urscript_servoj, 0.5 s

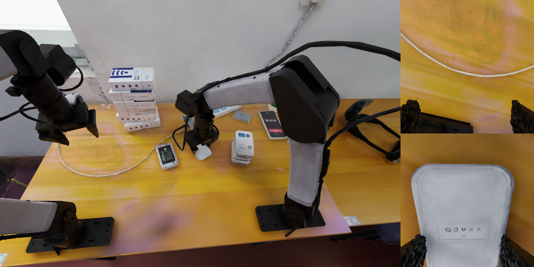R joints 43 116 78 -52 0 15, 263 -58 14, -1 0 -100, 47 -88 0, 63. L joints -5 79 70 -81 1 -23, 218 294 161, 0 -1 -100, 30 -95 1, 76. Camera -90 2 553, 62 -10 -78, -8 -99 6
servoj([0.7579, 2.0189, 1.3660, -0.9154, -0.0045, 0.2604]) # right
rq_move(85) # right
servoj([-0.0804, 1.3716, 1.2206, -1.4162, 0.0090, -0.3938]) # left
rq_move(49) # left

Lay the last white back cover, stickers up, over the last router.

servoj([0.7196, 1.9034, 1.3966, -1.0114, -0.1334, 0.2514]) # right
rq_move(102) # right
servoj([-0.0634, 1.2876, 1.1433, -1.3366, 0.2951, -0.3683]) # left
rq_move(26) # left
